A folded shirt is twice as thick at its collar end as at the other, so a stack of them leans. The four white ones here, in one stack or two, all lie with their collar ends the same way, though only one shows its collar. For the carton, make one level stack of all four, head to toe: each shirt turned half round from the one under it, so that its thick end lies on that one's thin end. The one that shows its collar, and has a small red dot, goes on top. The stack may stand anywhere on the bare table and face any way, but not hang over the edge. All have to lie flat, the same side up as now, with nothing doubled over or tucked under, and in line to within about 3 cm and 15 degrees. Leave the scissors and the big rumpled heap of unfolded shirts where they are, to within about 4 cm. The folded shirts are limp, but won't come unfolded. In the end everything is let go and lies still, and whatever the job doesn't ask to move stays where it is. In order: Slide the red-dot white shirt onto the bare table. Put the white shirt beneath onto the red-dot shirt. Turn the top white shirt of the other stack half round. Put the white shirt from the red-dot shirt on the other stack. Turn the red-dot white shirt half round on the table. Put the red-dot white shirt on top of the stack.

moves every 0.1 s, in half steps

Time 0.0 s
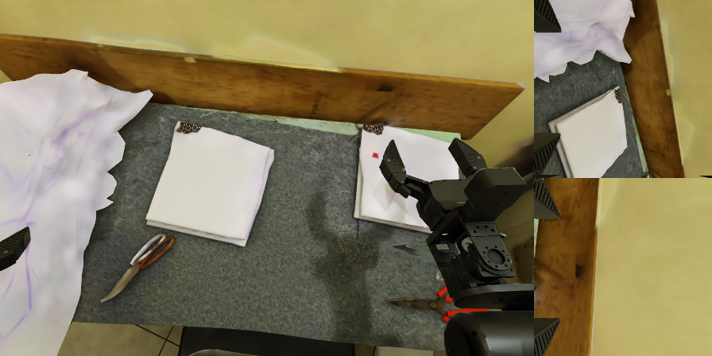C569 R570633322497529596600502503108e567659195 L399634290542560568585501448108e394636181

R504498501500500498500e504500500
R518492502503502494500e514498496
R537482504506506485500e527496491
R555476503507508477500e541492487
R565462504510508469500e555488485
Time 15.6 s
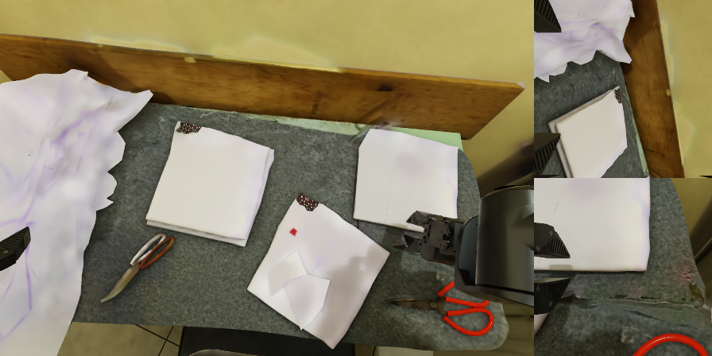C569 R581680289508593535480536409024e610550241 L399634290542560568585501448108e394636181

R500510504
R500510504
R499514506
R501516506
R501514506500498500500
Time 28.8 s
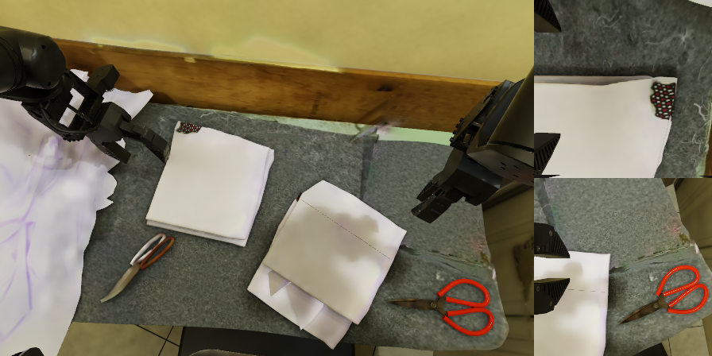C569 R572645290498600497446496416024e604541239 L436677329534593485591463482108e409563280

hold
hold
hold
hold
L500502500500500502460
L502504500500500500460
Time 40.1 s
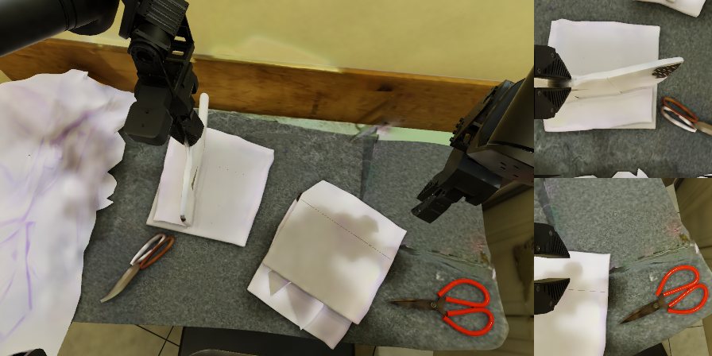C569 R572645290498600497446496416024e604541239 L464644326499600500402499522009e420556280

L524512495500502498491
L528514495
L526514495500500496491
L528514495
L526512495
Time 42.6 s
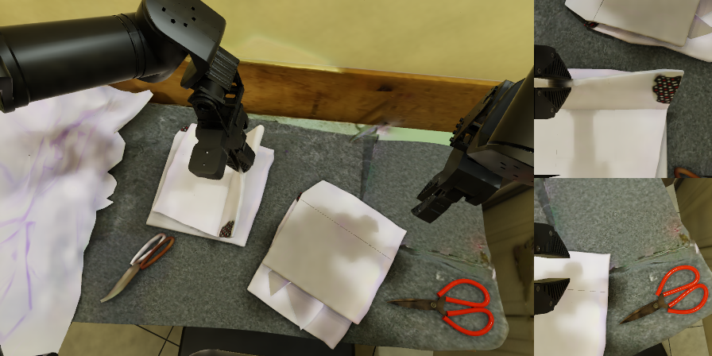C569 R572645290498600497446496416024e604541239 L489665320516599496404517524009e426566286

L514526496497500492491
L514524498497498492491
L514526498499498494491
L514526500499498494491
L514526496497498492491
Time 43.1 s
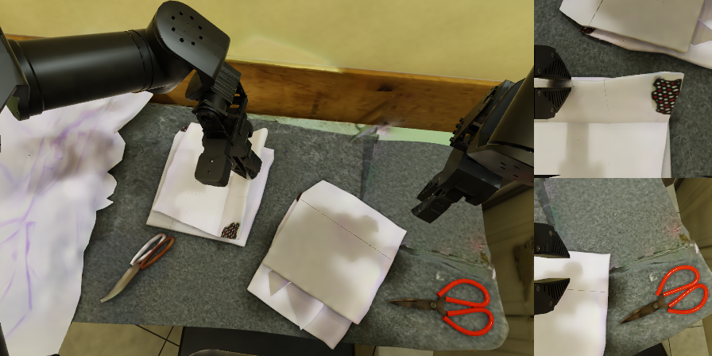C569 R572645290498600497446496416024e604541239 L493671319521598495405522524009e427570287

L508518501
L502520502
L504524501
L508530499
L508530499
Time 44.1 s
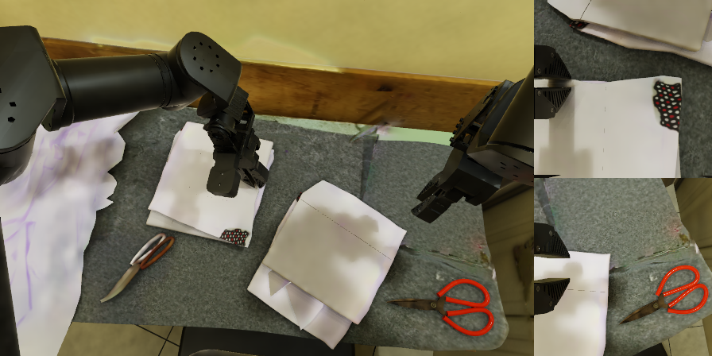C569 R572645290498600497446496416024e604541239 L497683318525597494406525523009e430576289

L500504502500498500517
L499500504500498500517
L498492502500498500514
L498486502500498500506
L502462502
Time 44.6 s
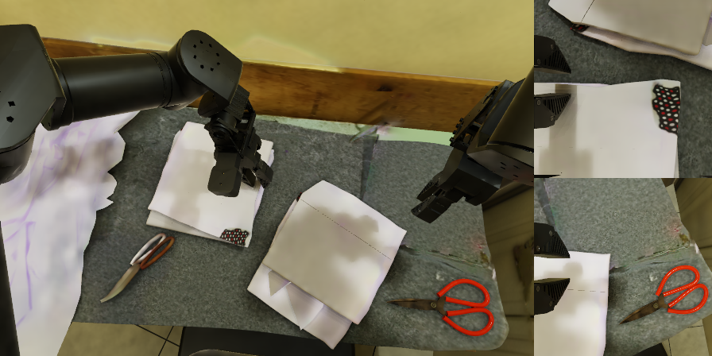C569 R572645290498600497446496416024e604541239 L497681318525597493406525523025e430576289

L502440502
L503456506
L499486506
hold
hold
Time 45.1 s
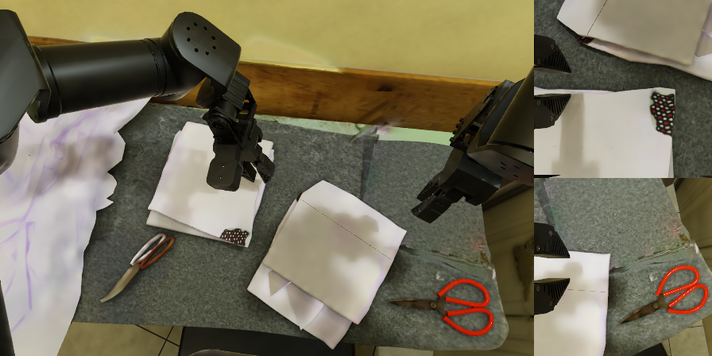C569 R572645290498600497446496416024e604541239 L498674318525597494406526523025e430572288

hold
hold
hold
hold
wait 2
L532506462496520499500e523514505
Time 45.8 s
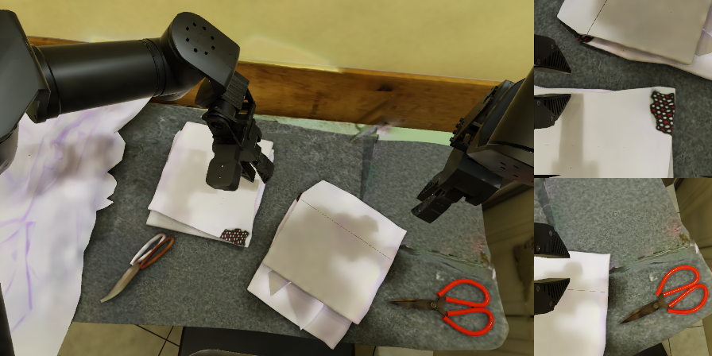C569 R572645290498600497446496416024e604541239 L498675317524597493406525525025e431572288

L582518385486554498500e564546514
L599518357479562497500e578558514
L558508418487532496500e545534506
L514502486498506496500
hold
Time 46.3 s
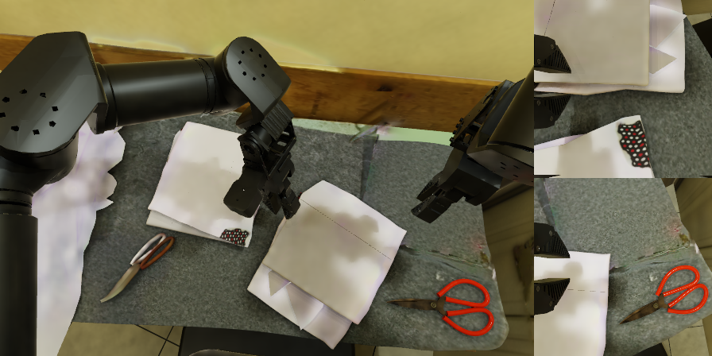C569 R572645290498600497446496416024e604541239 L511677299522595477418530548025e440580290

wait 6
L502502498
L502504498
L502504498
L504504500
L504506500
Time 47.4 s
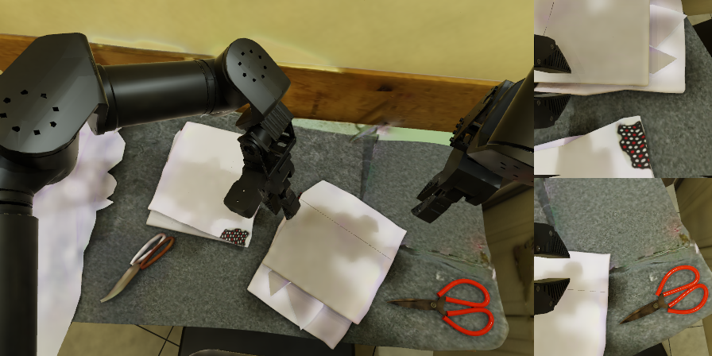C569 R572645290498600497446496416024e604541239 L511678298522595477418531548025e440580290

L504506500e496520502
L504506498e494522501
L504504498
L502504500
L502506500
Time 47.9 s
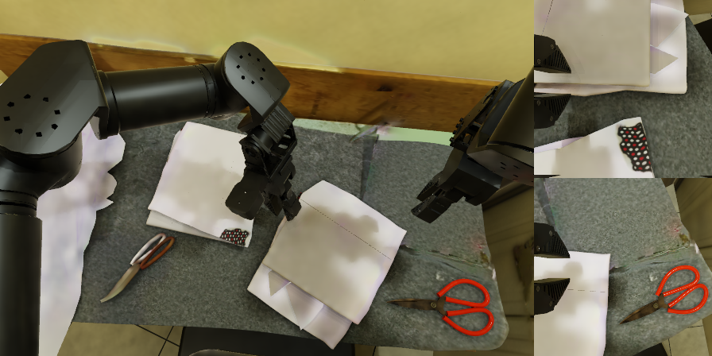C569 R572645290498600497446496416024e604541239 L511679298522595477418531548025e440583291

L504506498
L504506498
L504506498e498518500
L504504498e498520500
L504504498
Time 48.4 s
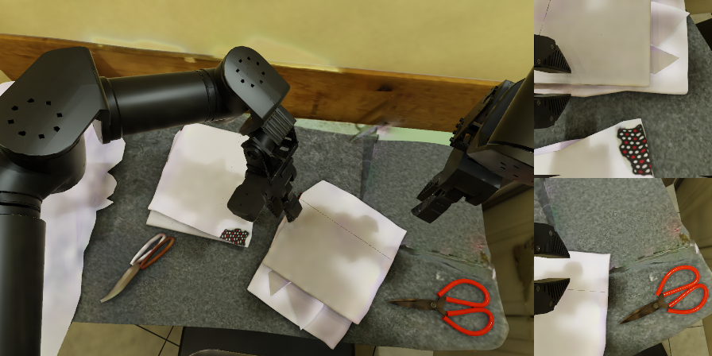C569 R572645290498600497446496416024e604541239 L512681298522595477418531548025e439586291

L502504500
L502506500
L502506500
L504506500500498502500
L504504500
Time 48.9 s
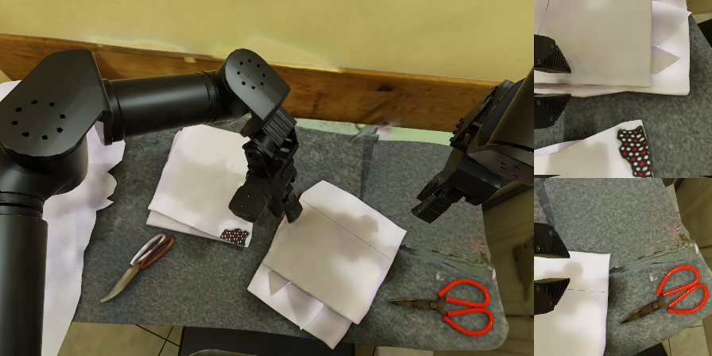C569 R572645290498600497446496416024e604541239 L512682297522595477417531548025e439587291

L504506500e498518500
L502508500e496520500
L503506496
L502504500
L500504500
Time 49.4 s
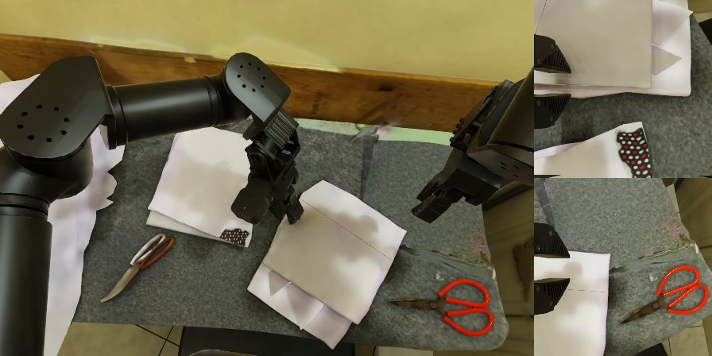C569 R572645290498600497446496416024e604541239 L513683297522595477417530548025e439589291

L502506500
L502506500
L504506500
L504504500
L504504498e498516498
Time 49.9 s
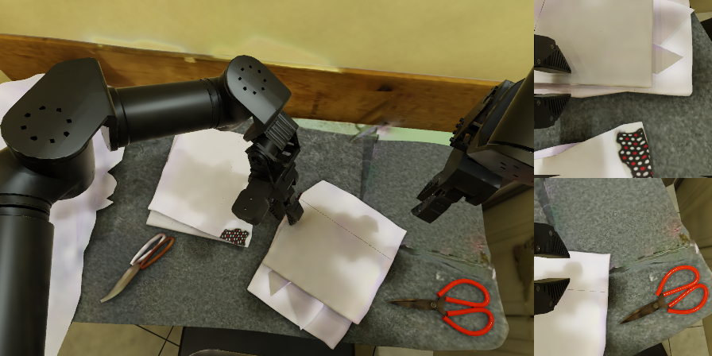C569 R572645290498600497446496416024e604541239 L513684297521595477417530548025e440590291

L504504500e496518499
L504506498
L502504500
L502504500
L502506500
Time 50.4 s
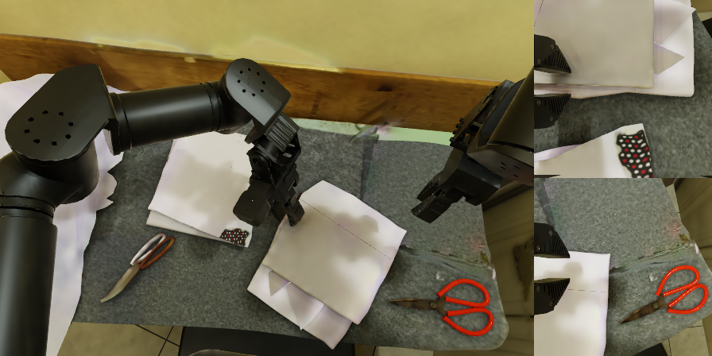C569 R572645290498600497446496416024e604541239 L513685297522595477417530547025e439593291

L502506500
L504506500
L504506498
L504506498
L500500500
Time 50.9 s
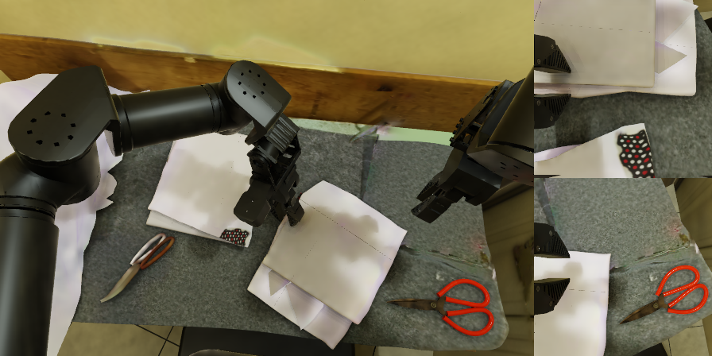C569 R572645290498600497446496416024e604541239 L514686297522595478417530547025e440593291

hold
hold
hold
L504498498500500500490
L506494497500500500490
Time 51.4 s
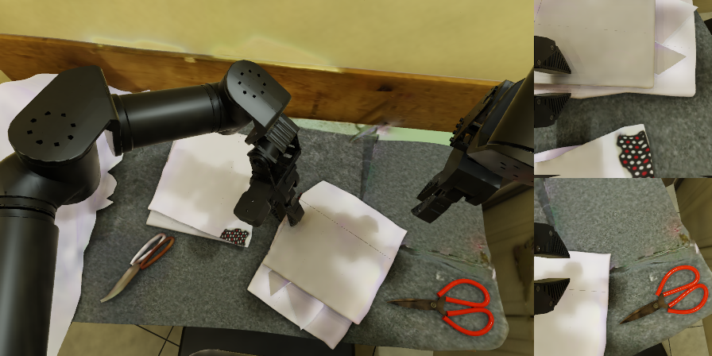C569 R572645290498600497446496416024e604541239 L514686297522595477417530547021e440593291

L506494497500500500477
L506496497502500500481
L504498498502500500489
L502498500500500500491
L500500502500500500491
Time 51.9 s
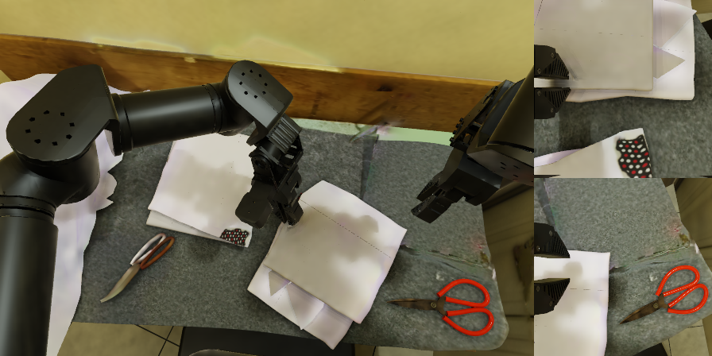C569 R572645290498600497446496416024e604541239 L515685296522595477417530547009e440593291

L500500502500500500491
hold
hold
L483460512502502504491
L463418525503502506491
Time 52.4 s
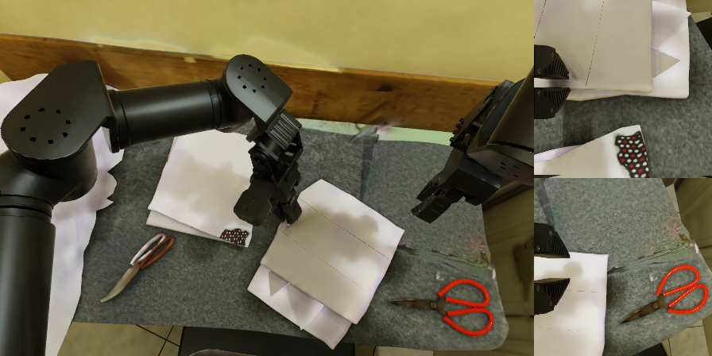C569 R572645290498600497446496416024e604541239 L513680297520595477417529548009e440590291

L463396539509504505491
L471396540511506505491
L491396543510510501491
L503398556512512501491
L507398560512504501491
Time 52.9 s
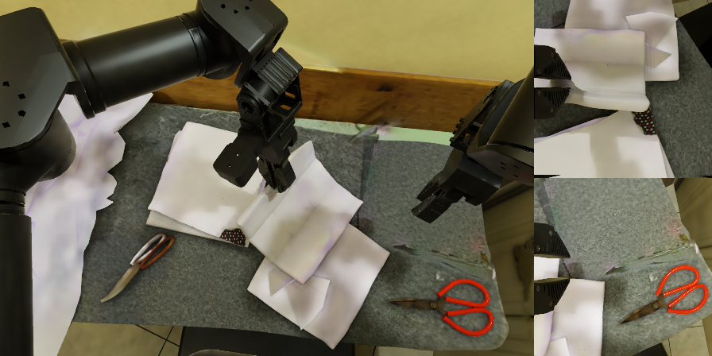C569 R572645290498600497446496416024e604541239 L509654307516597483421523556009e440575290

L503398560512494499491
L480416551510478501491
L464432539506466503491
L459462523502472504491e448474490
L464484515502480504491e455490494
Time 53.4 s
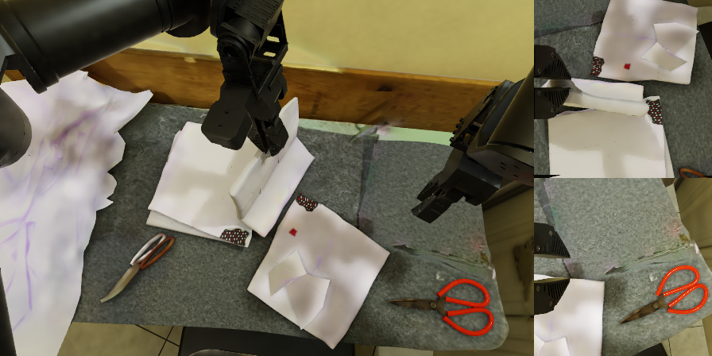C569 R572645290498600497446496416024e604541239 L503637317517598492411519541010e435564287

L472492503500484500491
L472490505500484500491
L477492507500486502491
L474496503500490502491
L472498499500492502491
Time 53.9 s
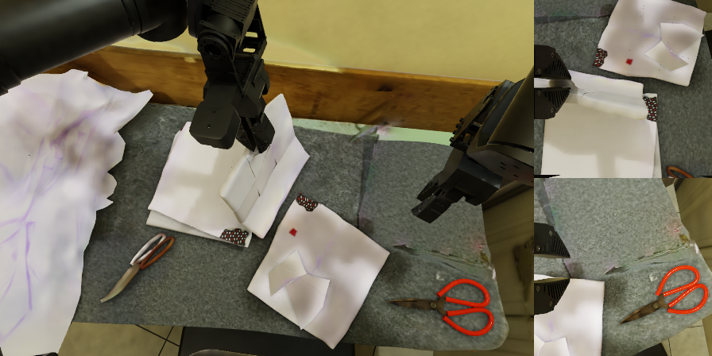C569 R572645290498600497446496416024e604541239 L497636318517598494406518530010e427562285

L468498500500490502491
L469498498500490500491
L468498498500492500491
L468498498500492502491
L469498498502490502491
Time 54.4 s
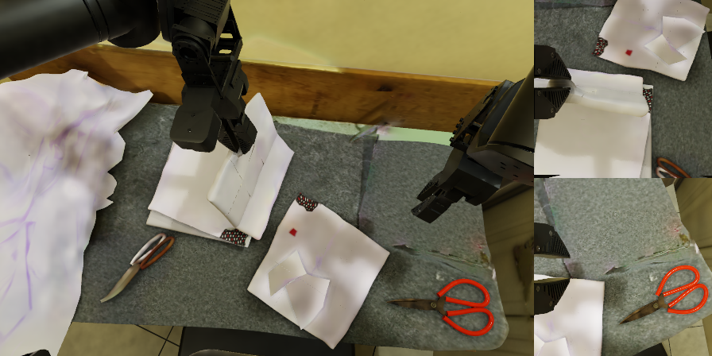C569 R572645290498600497446496416024e604541239 L490636317517599496404517523010e420561283

L478498499500494500491
L478500503
L472504505500498502491
L467508508
L468506506500500504491
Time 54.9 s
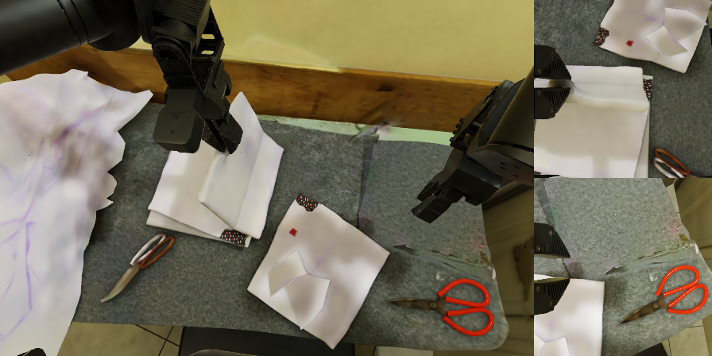C569 R572645290498600497446496416024e604541239 L484637318515599496404516521010e415561281

L468506506
L468506506500500502491
L468506506500498502491
L474504505
L474508505502500504491
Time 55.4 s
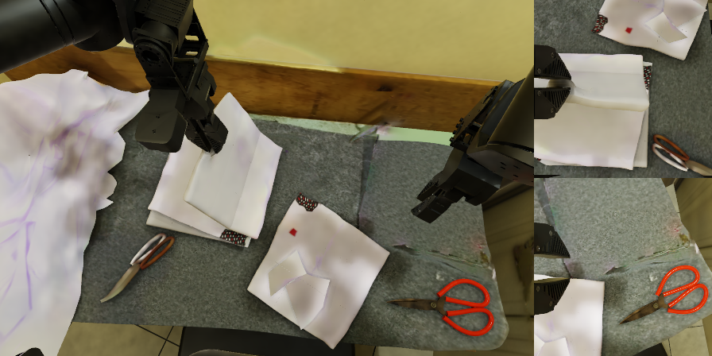C569 R572645290498600497446496416024e604541239 L477638319513599497403514521010e412562280

L473512507
L472514505500500504491
L472514505
L470516506
L471516508500498502491
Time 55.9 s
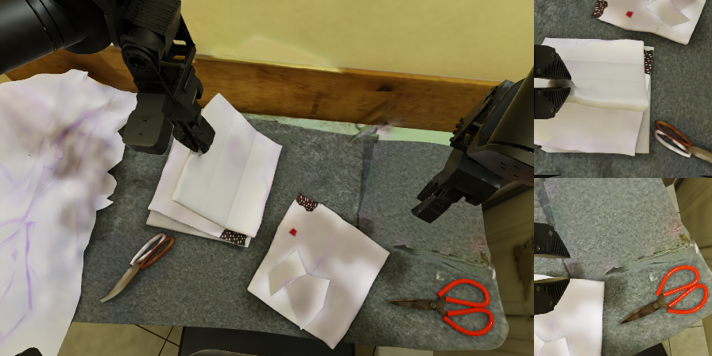C569 R572645290498600497446496416024e604541239 L470641321511599498403511522010e410563280

L472516505500498504491
L476512505
L476516503
L476520505500500502491
L476522505499500504491
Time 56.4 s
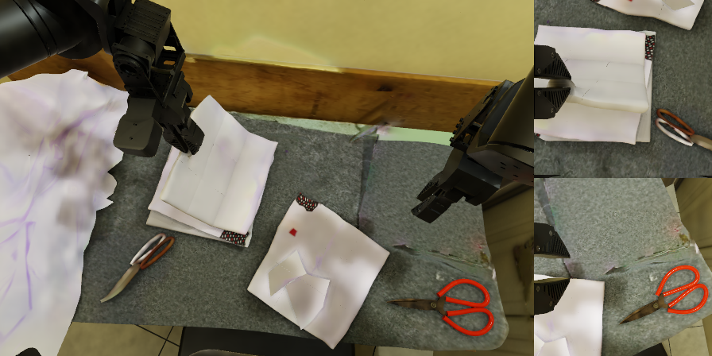C569 R572645290498600497446496416024e604541239 L465645322509600499403509522010e408565279

L478520505
L476522505500498502491
L476522505500498502491
L478522503
L480518502500500502491
